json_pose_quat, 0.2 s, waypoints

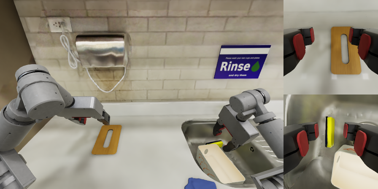R 743 -506 -77, 41 -15 -90, -90 -22 -37, 83. L 710 239 112, 64 -1 -77, -6 -100 -4, 106. Base. Camera 124 -1 556, 90 -1 -44, -2 -100 -1
{"right": {"position": [0.743, -0.506, -0.077], "rotation": [0.075, -0.752, 0.620, -0.208], "gripper": 0.083}, "left": {"position": [0.710, 0.239, 0.112], "rotation": [0.007, -0.940, 0.035, -0.340], "gripper": 0.106}, "base": [0.000, 0.000, 0.000]}

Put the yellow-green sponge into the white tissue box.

{"right": {"position": [0.748, -0.506, -0.081], "gripper": 0.075}, "left": {"position": [0.710, 0.240, 0.112]}}
